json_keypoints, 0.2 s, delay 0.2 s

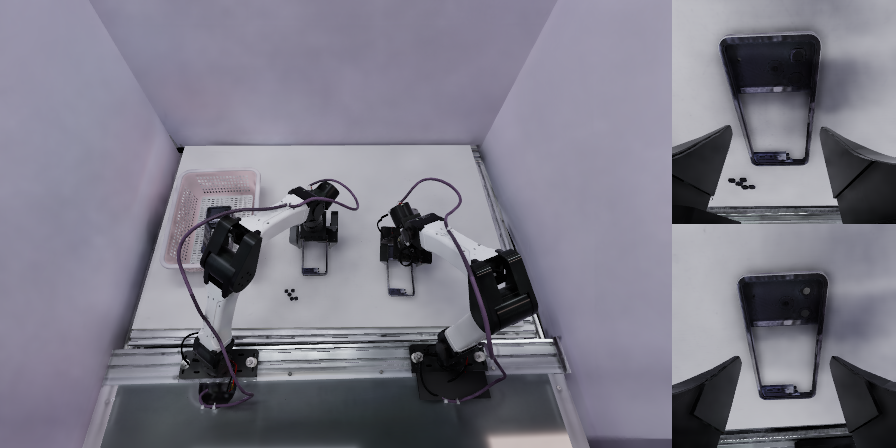R 270 -209 44, 29 -4 -96, -9 -100 1, 91. L 339 53 36, 23 -2 -97, -4 -100 1, 91. Camera -158 5 961, 52 -2 -85, -3 -100 1
{"right": {"points": [235.7, -204.6, 158.5, 275.4, -153.8, 43.0, 265.5, -264.6, 44.4]}, "left": {"points": [311.6, 55.2, 152.7, 336.9, -2.5, 36.4, 341.3, 108.5, 35.4]}}

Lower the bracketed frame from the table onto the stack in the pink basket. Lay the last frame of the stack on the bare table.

{"right": {"points": [234.6, -207.1, 151.7, 270.4, -153.5, 36.1, 262.1, -264.7, 35.7]}, "left": {"points": [313.1, 55.2, 154.1, 342.5, -1.0, 38.0, 344.0, 110.6, 37.9]}}
